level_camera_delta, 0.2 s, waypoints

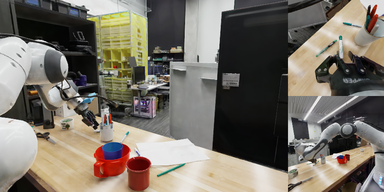R -290 396 1004, 57 82 8, 5 7 -100, 40. Camera 442, 0 21 98, 100 1 0

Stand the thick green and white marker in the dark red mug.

R502524504502498500499
